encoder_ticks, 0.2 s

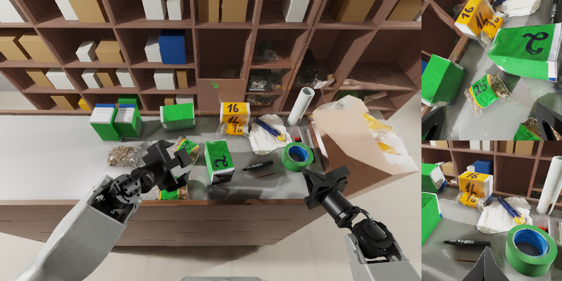R joints 34 -14 -6 130 -10 -21 17, 426 -216 162, 90 34 -26, 36 -93 0, 0. L joints -14 42 -13 -131 -11 36 30, 458 154 182, 69 -45 -56, -72 -48 -50, 89. Torso joints -65. Base. Camera 158 60 719, 56 0 -83, 0 -100 0
2432,1886,1984,3527,1931,1810,2243,0,1894,2531,1902,553,1928,2461,2386,89,-65,0,0,2048

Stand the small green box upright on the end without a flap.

2432,1886,1984,3527,1931,1810,2243,0,1962,2566,1846,559,1894,2457,2450,89,-65,0,0,2048
